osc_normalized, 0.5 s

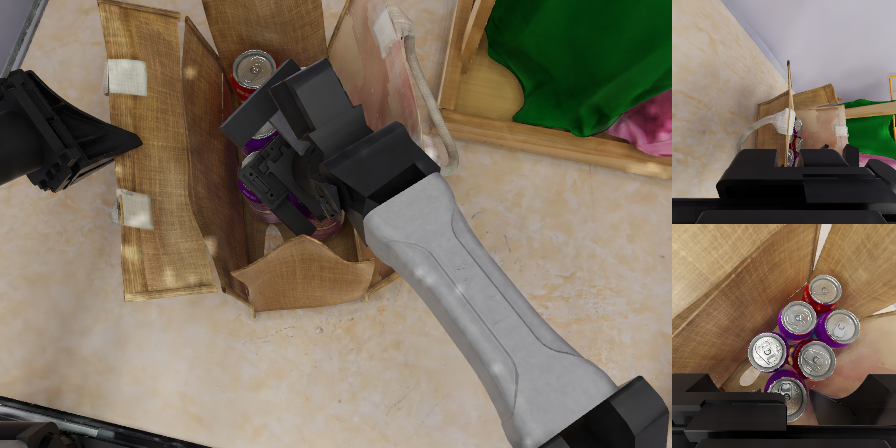R 365 68 108, 27 42 -86, 87 -49 4, 73. L 341 259 207, 74 -39 -54, 24 -60 76, 2. Camera 147 -3 762, 27 6 -96, 22 -98 0

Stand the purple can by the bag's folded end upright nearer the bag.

[-0.002, 0.000, -0.002, -0.003, 0.000, 0.013, 0.37, 0.000, 0.000, 0.000, 0.000, 0.000, 0.000, 1.00]
